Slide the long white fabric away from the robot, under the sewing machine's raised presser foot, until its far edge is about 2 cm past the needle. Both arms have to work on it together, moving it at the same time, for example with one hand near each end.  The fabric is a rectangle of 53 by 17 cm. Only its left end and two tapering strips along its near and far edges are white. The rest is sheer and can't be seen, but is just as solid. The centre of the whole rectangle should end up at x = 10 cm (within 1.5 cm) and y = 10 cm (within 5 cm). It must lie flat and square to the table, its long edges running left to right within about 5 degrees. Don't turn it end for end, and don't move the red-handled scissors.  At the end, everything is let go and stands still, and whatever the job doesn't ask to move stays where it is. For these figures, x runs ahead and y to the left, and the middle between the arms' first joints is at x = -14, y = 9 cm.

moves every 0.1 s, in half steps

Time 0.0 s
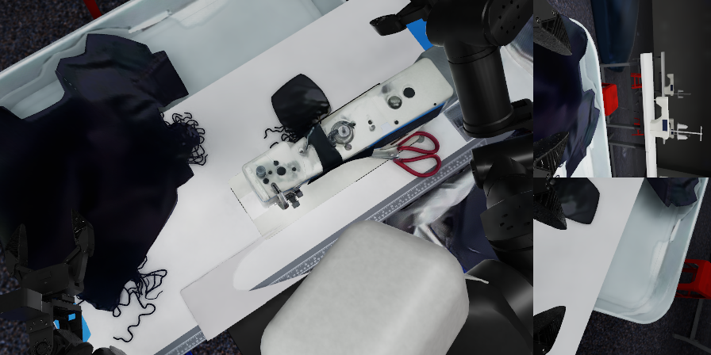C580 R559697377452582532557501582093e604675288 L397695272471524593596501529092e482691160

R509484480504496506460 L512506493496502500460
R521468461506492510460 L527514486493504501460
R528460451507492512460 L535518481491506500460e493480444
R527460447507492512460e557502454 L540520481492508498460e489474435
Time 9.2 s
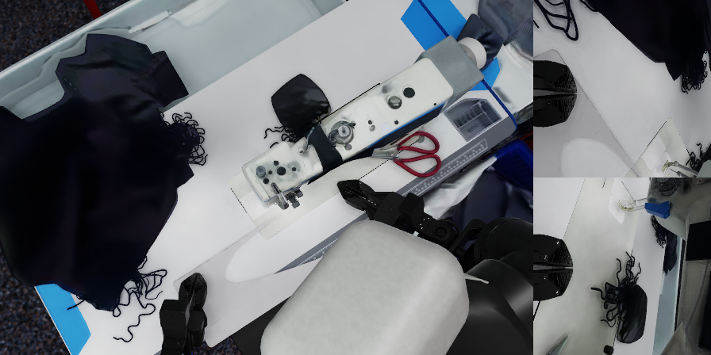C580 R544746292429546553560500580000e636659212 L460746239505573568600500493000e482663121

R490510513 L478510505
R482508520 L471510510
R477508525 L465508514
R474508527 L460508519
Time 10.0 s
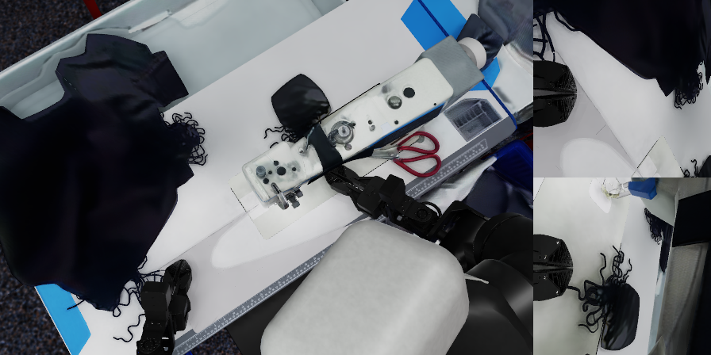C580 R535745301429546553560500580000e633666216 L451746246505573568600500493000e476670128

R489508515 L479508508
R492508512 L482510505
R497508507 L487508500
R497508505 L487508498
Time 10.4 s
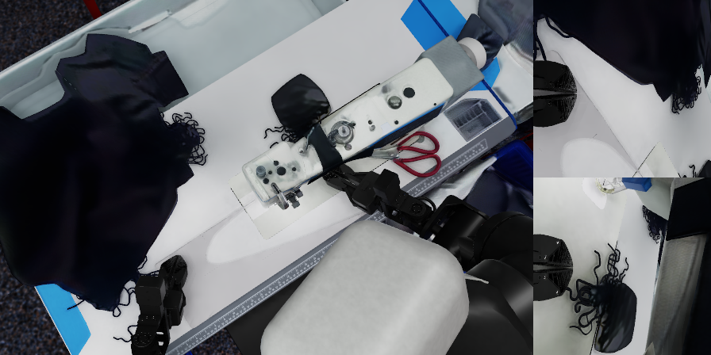C580 R533746303429546553560500580000e632668218 L449746249505573568600500493000e474672130

R497508505 L487508498
R497508505 L487508498
R497508505 L489508499
R497508507 L488508501
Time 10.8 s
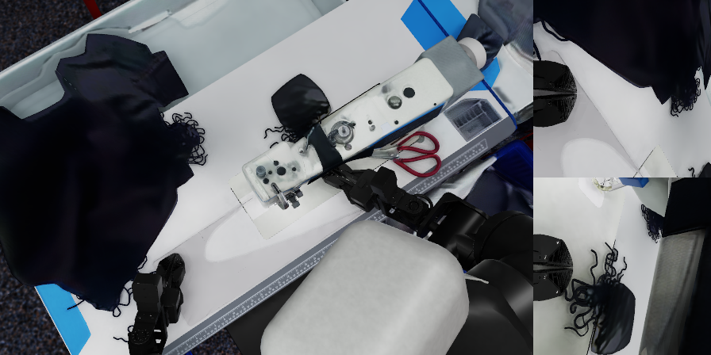C580 R531746304429546553560500580000e631669219 L448746250505573568600500493000e473673131

R500508504 L490508498
R503508499 L494508495
R505508498 L494508493
R505506498 L494508493
R505506498 L494508493
R505508498 L494508493
R505506498 L495508491
R505506498 L497508492
R503506499 L496508494
R503506499 L494508493
R503506499 L494508493
R503506499 L494508493
R503506499 L495508491
R505488498 L495490491
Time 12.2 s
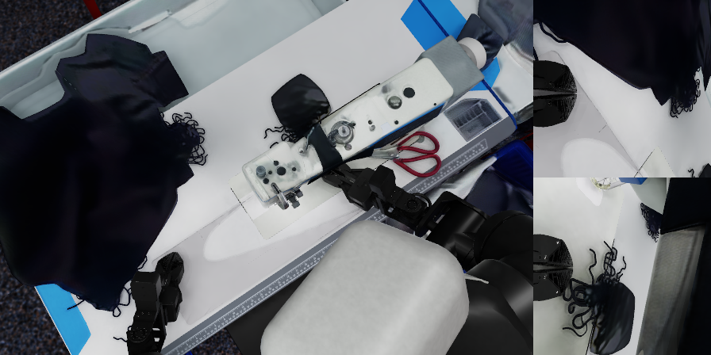C580 R531746305429547553560500580000e631669218 L447746250505573568600500493000e473673131

R506470496 L496472494
R520460476 L500458482
R530456459 L505450471
R523476466 L503472475
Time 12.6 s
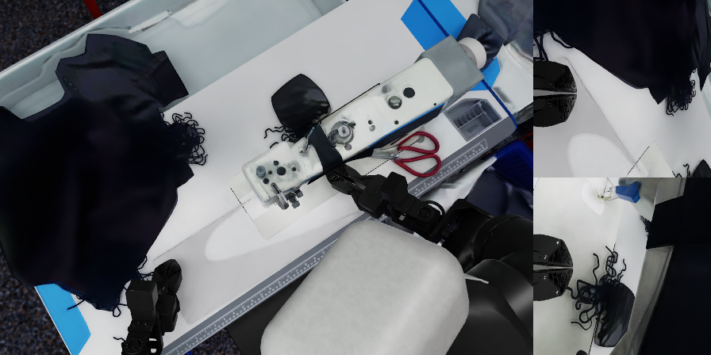C580 R536741299430548553561501579000e635662214 L447739246505574567600500493000e474669128

R526478468502500501540 L499476469502500501540
R535466463504500502540 L501470456503500499540
R540472457502498501540 L500470449500500500540
R539468463502498501540 L497472450500500500540
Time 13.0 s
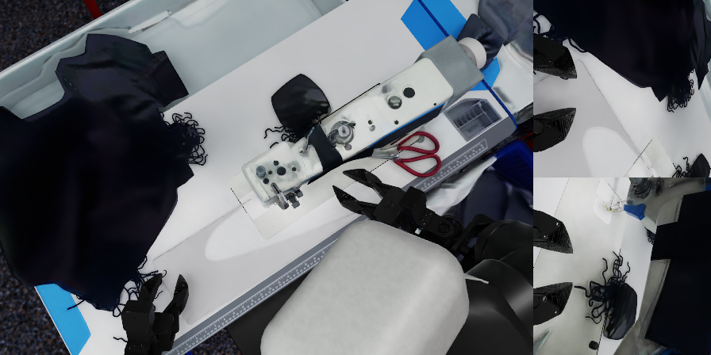C580 R544737292430548554561500579042e639653210 L448734238505574568600500493042e478662121

R537468469501498503540 L495474454500498500540
R531470472501498503540 L494480457499498502540
R524476478502500501531 L496482467500500500529
R510480487502500501518 L497488479500500500517
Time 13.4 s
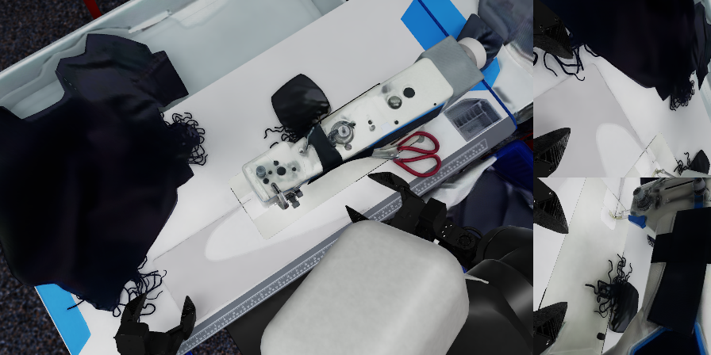C580 R550733287430548553561500579084e642644207 L447730231505574567600500493085e483656117

R508480493501498503508 L494490484500500500507
R508476497 L498488486
R509480495 L496490485
R504480495 L497490488
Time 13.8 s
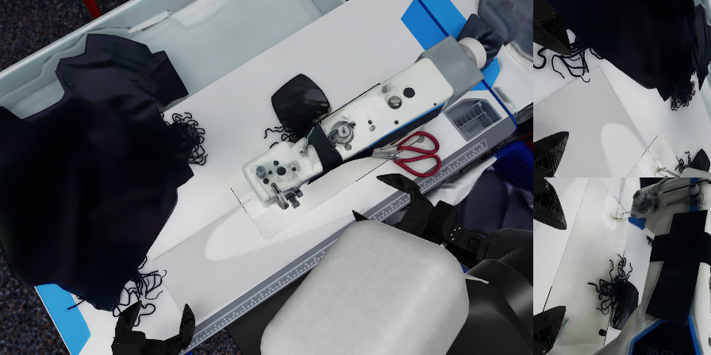C580 R553731285430548553561500579092e643640206 L446729227505574567600500493092e485653115

R504482497 L498492490
R500482500 L497492492
R500484500 L499492493
R498482499 L499492493
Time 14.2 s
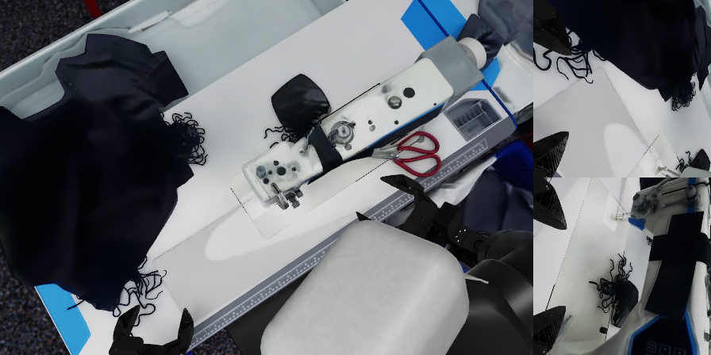C580 R555730284430548553561500579092e643638205 L446728225505574567600500493092e486652114

R501484498 L498494495
R496484500 L499496497
R495488502
R492488503
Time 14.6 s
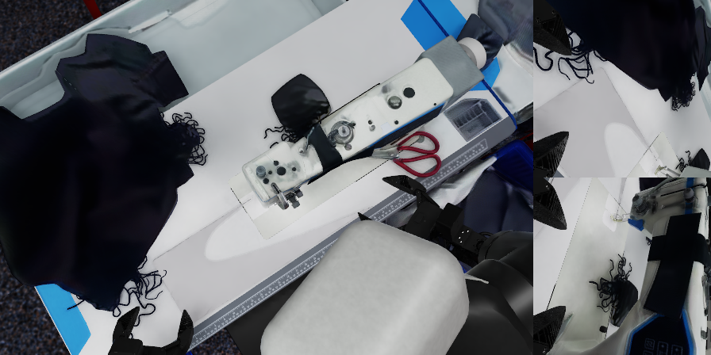C580 R556729284430548553561500580092e643637205 L446728225505574567600500493092e486651114

R492490503
R492490503
R492490503
R495492502
R497494501
hold
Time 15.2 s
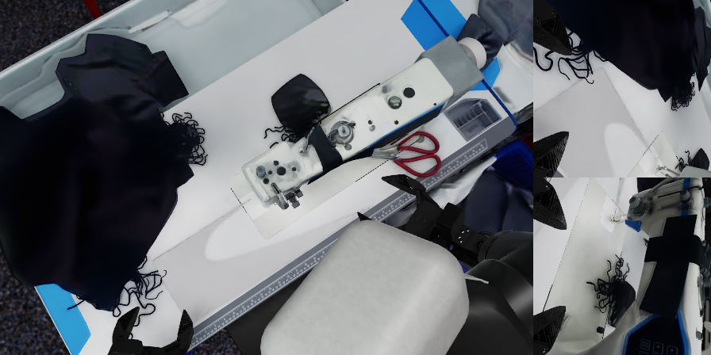C580 R555728284429547553560500580092e643637205 L446727225505574567600500493092e486651114

hold
hold
hold
hold
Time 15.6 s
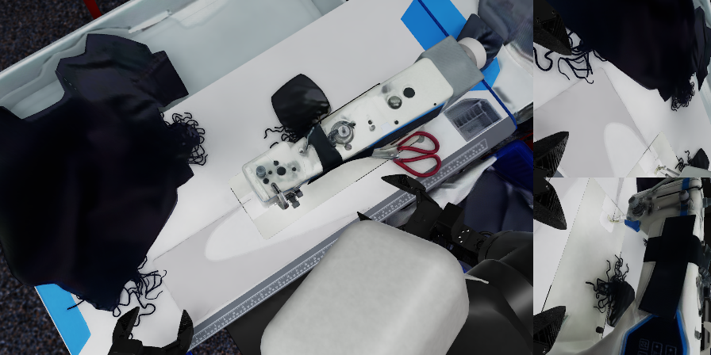C580 R555728284429547553560500580092e643637205 L446727225505574567600500493092e486651114

hold
hold
hold
hold
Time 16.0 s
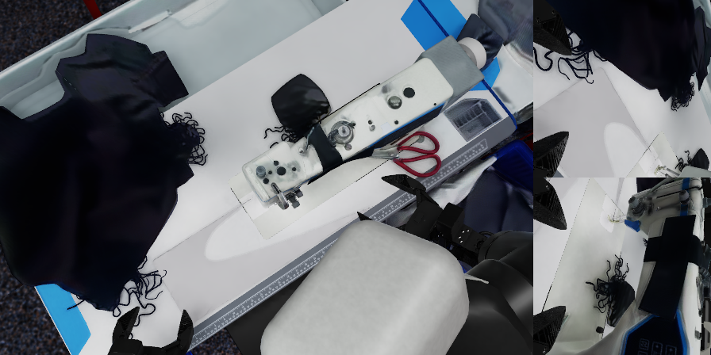C580 R555728284429547553560500580092e643637205 L446727225505574567600500493092e486651114

hold
hold
hold
hold
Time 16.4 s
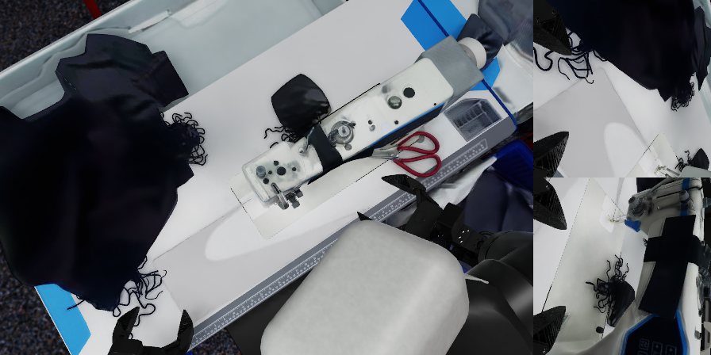C580 R555728284429547553560500580092e643637205 L446727225505574567600500493092e486651114

done
